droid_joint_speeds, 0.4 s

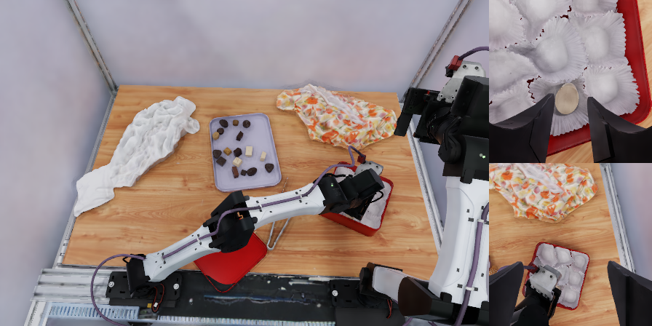R joints -10 69 100 -61 0 0, 296 -353 399, 85 -14 -51, -16 -99 0, 86. L joints -70 153 143 -38 -11 -30, 240 -295 64, 41 -54 -73, -62 -75 21, 32. Camera -168 14 976, 51 3 -86, 4 -100 -1

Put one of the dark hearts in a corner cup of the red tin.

[0.00, 0.00, 0.00, 0.00, 0.00, 0.00, 0.00, 0.04, -0.53, -0.75, 0.16, -0.06, -0.05, 0.64]
